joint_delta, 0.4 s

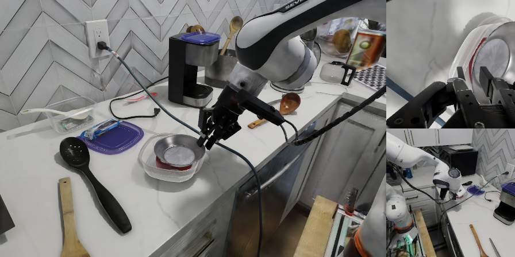R joints 0 -23 -7 -153 39 138 -3, 440 25 75, 26 44 -86, 47 72 51, 25. Camera 159 509 468, 47 -70 -53, -81 -58 6

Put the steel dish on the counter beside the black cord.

R499509509502501518501499
